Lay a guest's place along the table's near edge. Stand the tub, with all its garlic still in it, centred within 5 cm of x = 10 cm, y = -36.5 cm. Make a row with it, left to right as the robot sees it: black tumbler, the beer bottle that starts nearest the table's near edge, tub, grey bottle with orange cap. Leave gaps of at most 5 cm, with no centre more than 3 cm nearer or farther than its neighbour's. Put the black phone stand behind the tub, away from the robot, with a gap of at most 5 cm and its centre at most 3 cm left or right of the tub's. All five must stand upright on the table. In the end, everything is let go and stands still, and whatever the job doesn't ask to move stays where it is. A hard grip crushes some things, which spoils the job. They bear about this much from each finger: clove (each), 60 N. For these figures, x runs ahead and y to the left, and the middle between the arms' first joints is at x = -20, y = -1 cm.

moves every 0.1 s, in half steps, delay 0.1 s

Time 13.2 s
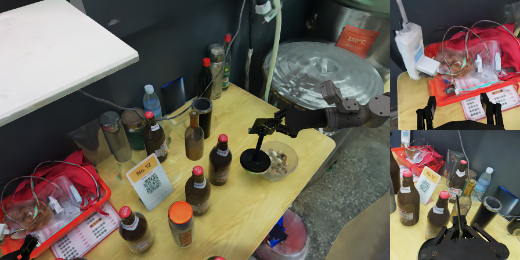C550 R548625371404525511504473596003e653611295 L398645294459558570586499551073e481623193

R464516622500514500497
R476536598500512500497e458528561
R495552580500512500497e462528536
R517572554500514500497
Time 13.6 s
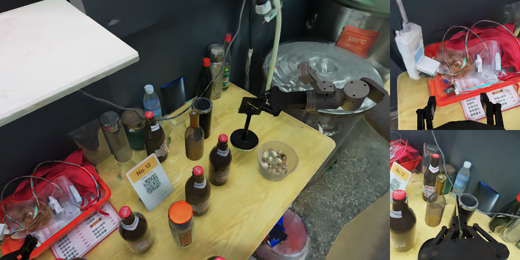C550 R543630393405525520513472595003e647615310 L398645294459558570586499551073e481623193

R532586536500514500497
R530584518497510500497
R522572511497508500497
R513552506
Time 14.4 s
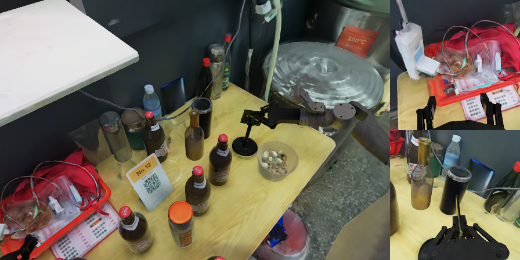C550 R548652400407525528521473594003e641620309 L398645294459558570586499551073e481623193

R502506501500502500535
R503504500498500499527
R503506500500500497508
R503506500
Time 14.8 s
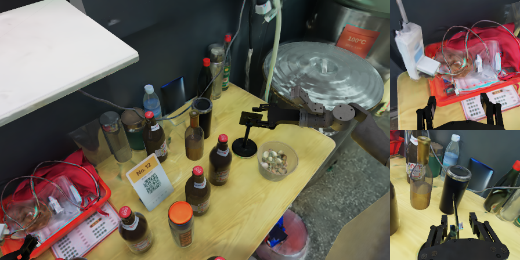C550 R548652400407524529522473594037e641620309 L398645294459558570586499551073e481623193

R503506500
R503504500
R503504500
hold
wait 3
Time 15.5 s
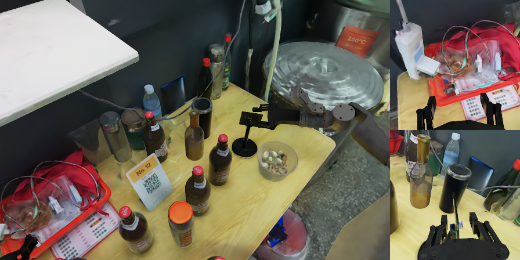C550 R549653400408525529522472594037e642620309 L398645294459558570586499551073e481623193

R522494493
R544488485
R555484473499498502500
R553482463
R535482432493492502536
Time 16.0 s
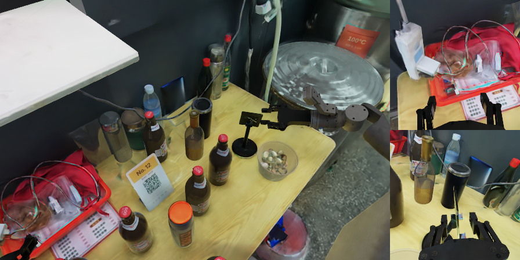C550 R557650397407525528521473594037e646618304 L398645294459558570586499551073e481623193

R517482404486486504536
R483490385483482504524
R457496378485482503507
R431498378486480504500
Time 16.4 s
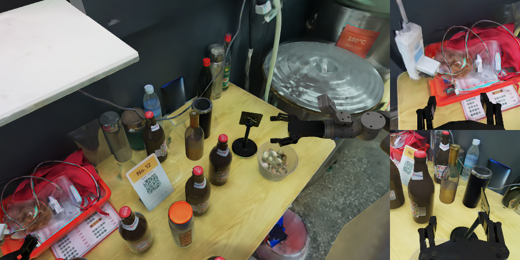C550 R558647377405525516512482598072e650614295 L398645294459558570586499551073e481623193

R422500383487480502500e490508462
R416498386489482501500e486510467
R414492389489484501500
R411490389490486497500
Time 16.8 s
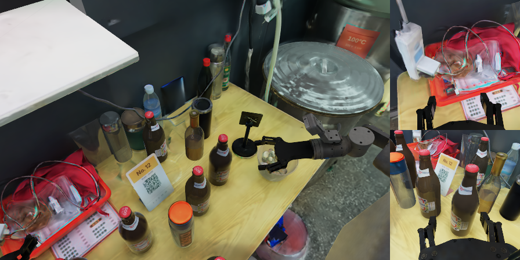C550 R542648354403526502499491600072e649614288 L398645294459558570586499551073e481623193

R411490389491486495500
R408486389494486495500
R407484394495486493500
R412484406495486496500
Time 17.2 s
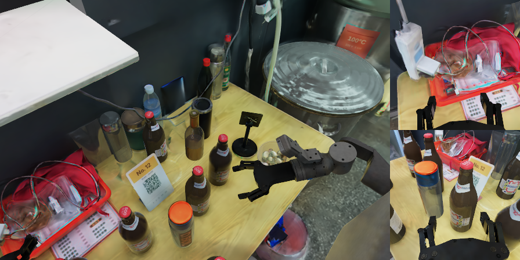C550 R525648332406532492490497599072e647616285 L398645294459558570586499551073e481623193

R419488420497490497500
R432494444498494499500e461532503
R443494462499494502500
R468496485
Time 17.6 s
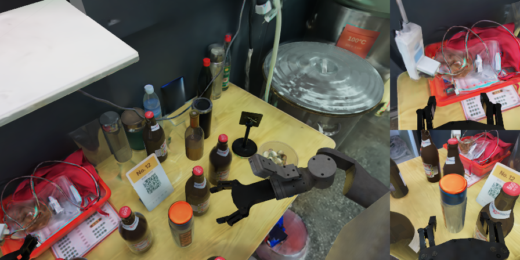C550 R510647318408535485484499599072e641621286 L398645294459558570586499551073e481623193

R487498497
hold
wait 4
R480508499
R460514497
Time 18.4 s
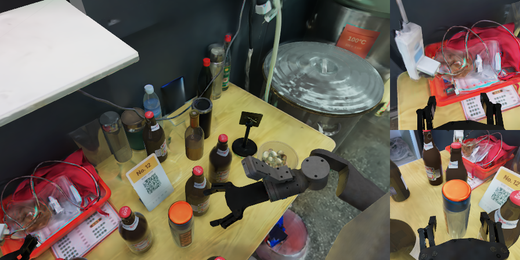C550 R507647317408535484483499599072e638624287 L398645294459558570586499551073e481623193

R443518493
R434520491
R438518489
R447514488
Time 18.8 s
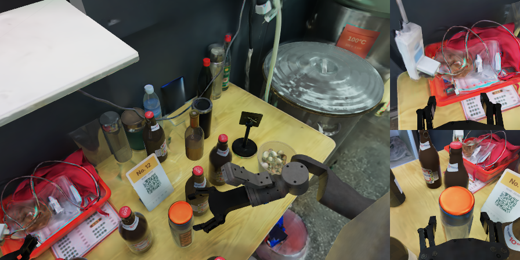C550 R496652315408535485483499599072e630629289 L398645294459558570586499551073e481623193

R461510493
R473508495
R486504498499500502471
R496500499499500502471
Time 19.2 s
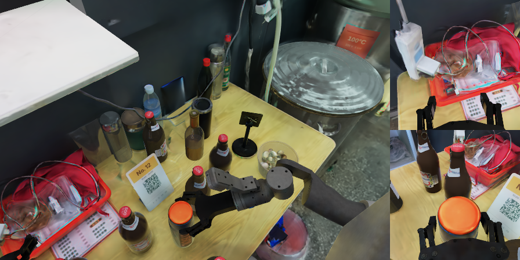C550 R488654314407534484483500599063e623632291 L398645294459558570586499551073e481623193

R500498500500500500481
R500498500500500500481
R500498500500500500481
R500488500
R500478500
R498464499
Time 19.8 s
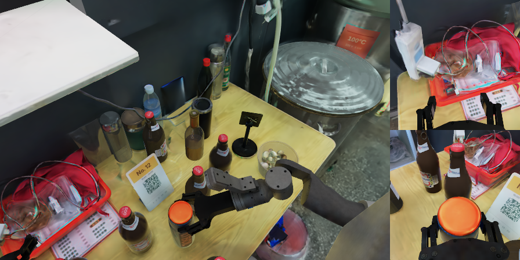C550 R488653314408535484483500599063e623632291 L398645294459558570586499551073e481623193

R499458502
R499470502
R499486502
R500496500
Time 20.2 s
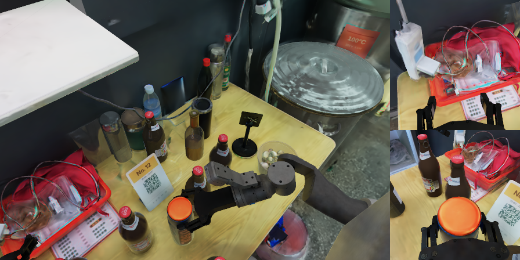C550 R488648314408535484483500599063e623632291 L398645294459558570586499551073e481623193

R500494500
R500496500
hold
hold
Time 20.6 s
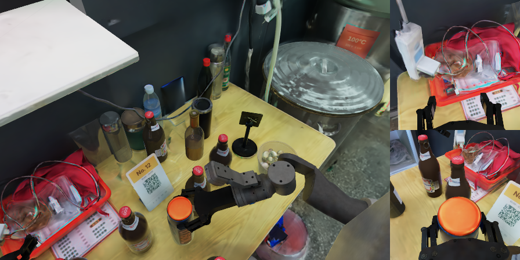C550 R488648314407535484483500599063e624631291 L398645294459558570586499551073e481623193

hold
R525498498
R552498497500496500490
R591498504
R616494515500498500490
R626488537500502497490
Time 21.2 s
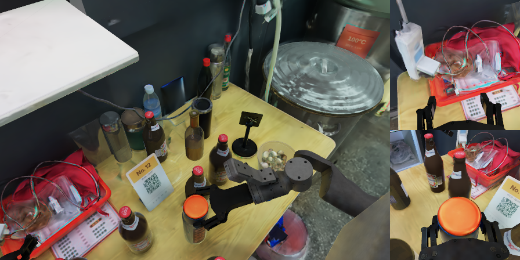C550 R501645315407533482481500598063e633627289 L398645294459558570586499551073e481623193

R625482554501506496490
R607468578503512497490
R592464592501516496490
R577460606501520498490
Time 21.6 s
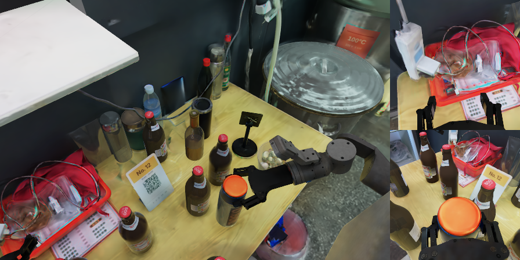C550 R523639327407533486486500599063e647616286 L398645294459558570586499551073e481623193

R569460612501522498490
R572466615500524497490
R578472615500524497490
R584478614501524498490
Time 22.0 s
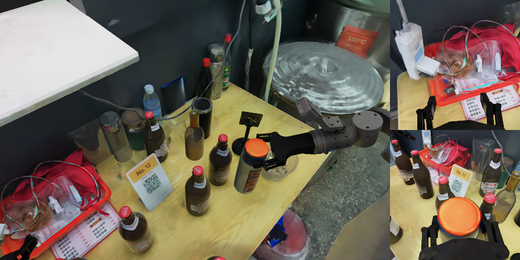C550 R540630352406533502502501600063e650613286 L398645294459558570586499551073e481623193

R587482614501524498490
R589488611500526497490
R593492609500526497490
R596496606500524500490
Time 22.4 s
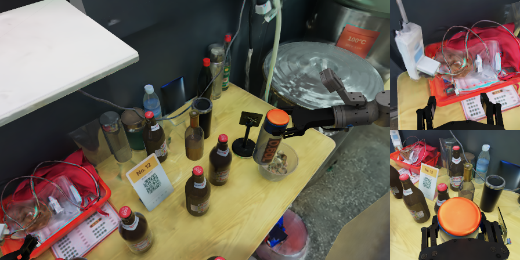C550 R555626371407534516517500599063e651613289 L398645294459558570586499551073e481623193

R599498606500526500490
R600508602500528500490
R601514597500528500490
R589532574500528500490
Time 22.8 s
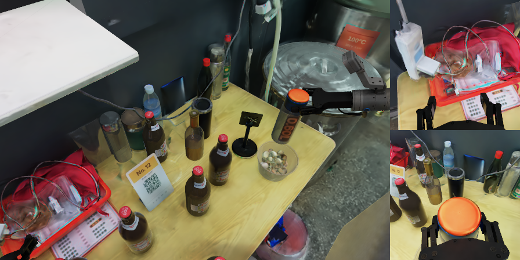C550 R575627392412534533535500594063e651613292 L398645294459558570586499551073e481623193

R576544555500528500490
R552570519498526499490
R535582493498522499490
R518586479496516502490
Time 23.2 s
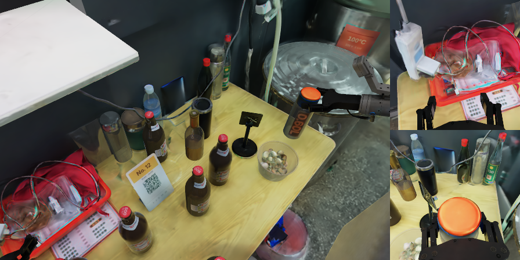C550 R588636401419534549551499586063e648615289 L398645294459558570586499551073e481623193

R516582482497512500490
R510566488497508500490
R505546494
R504530498
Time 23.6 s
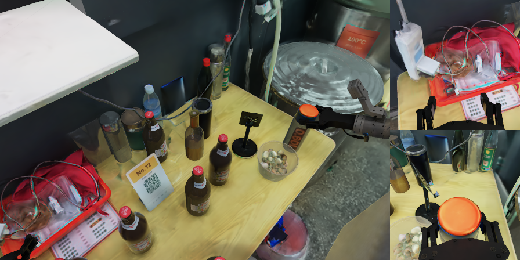C550 R590650398423534554557500582063e644618282 L398645294459558570586499551073e481623193

R503526500
R503516500500502500514
R503508500500502500510
R503504500498502499509
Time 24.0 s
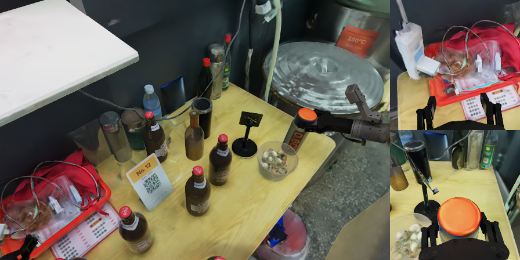C550 R590654398423534554557500582067e643619282 L398645294459558570586499551073e481623193

R503504500
R501506498
R501506498
hold
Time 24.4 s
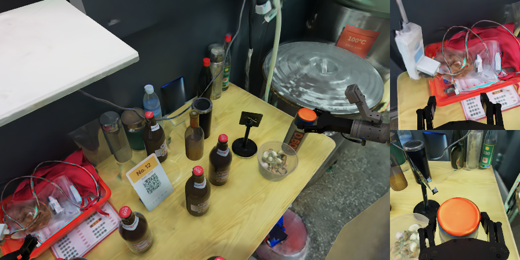C550 R590654398423534555558500581072e643619282 L398645294459558570586499551073e481623193

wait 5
R519492487
R538482474
R554474465
R559472459
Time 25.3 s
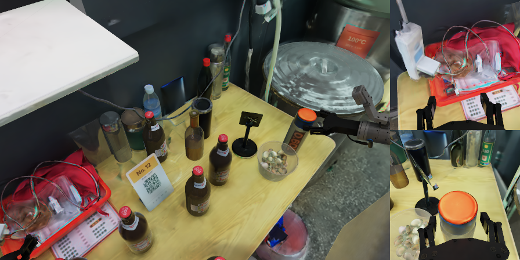C550 R595652394423534554558501581072e645617279 L398645294459558570586499551073e481623193

R525464477503492500500
R487456500503482500500
R441440523503472503500
R416434539502466504500
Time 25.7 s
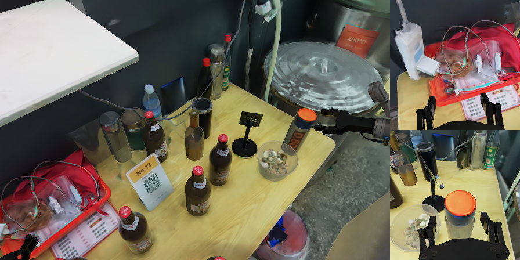C550 R596643391418534546549500587072e649613283 L398645294459558570586499551073e481623193

R397434549503462505500
R391436554505462504500
R386444555502464501500e507468648
R385452560501464498500e498454656
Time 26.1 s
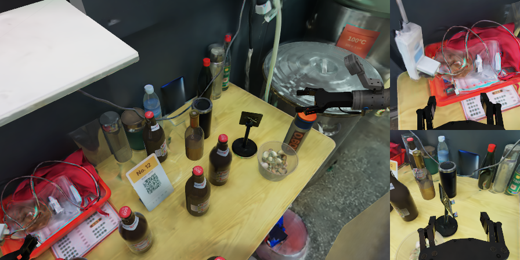C550 R577632400408531525527501596072e651611304 L398645294459558570586499551073e481623193

R390482561501468490500
R391494562500472487500
R401518557499480483500
R413532555501486480500
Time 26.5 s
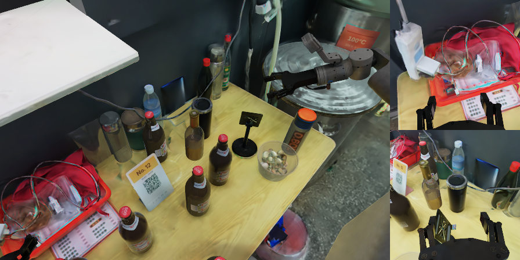C550 R555631411408539505506501600072e645603333 L398645294459558570586499551073e481623193

R423552550501490474500e433472584
R424556548502492473500e420482574
R425564535502492470500
R418564522501488472500
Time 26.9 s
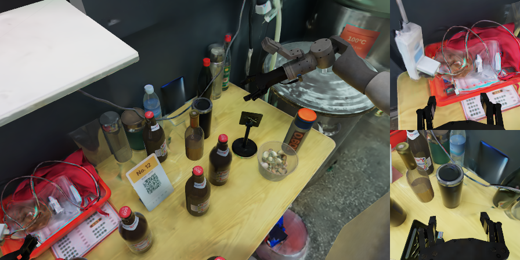C550 R540645420418557499498500600072e631599349 L398645294459558570586499551073e481623193

R421558500501486477500
R428552486502486483500
R442538485501490490500
R450522491501494496500
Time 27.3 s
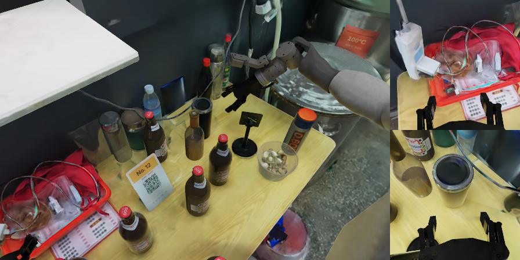C550 R526658419429570492489501599072e614601356 L398645294459558570586499551073e481623193

R472506499
R489498501e498492506
R502496504e506490505
R505498504
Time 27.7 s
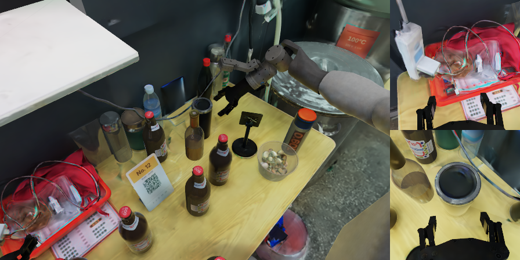C550 R521661418430571491487501599072e609601357 L398645294459558570586499551073e481623193

R500496503
R497494503
R499496502
hold
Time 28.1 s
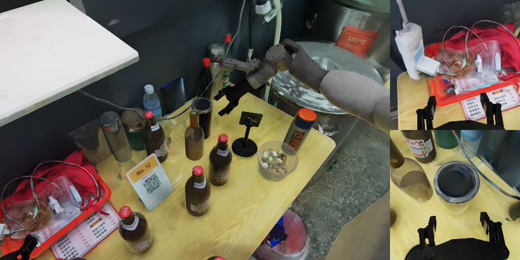C550 R521660418430571491487500599072e609600357 L398645294459558570586499551073e481623193

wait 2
R487520500
R474542499
R457542495
R447530494
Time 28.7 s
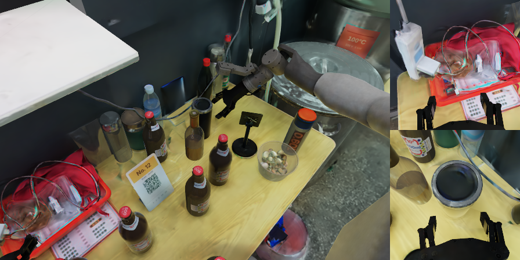C550 R517665418430571491487500599072e605601357 L398645294459558570586499551073e481623193

R454516495
R467510495
R484504500500500500479
R493502499500500500478
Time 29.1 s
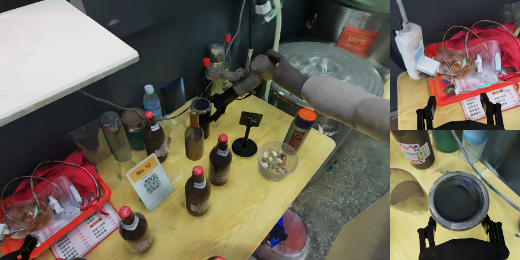C550 R510669417430571491487500599072e598602357 L398645294459558570586499551073e481623193

R499502502500500500479
hold
hold
R498492499
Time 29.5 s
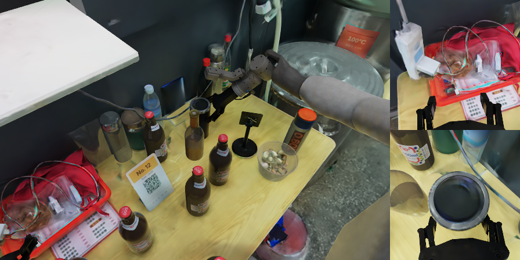C550 R509669417430570491487500599072e597602357 L398645294459558570586499551073e481623193

R498482499
R500466500
R497458500
R497470500
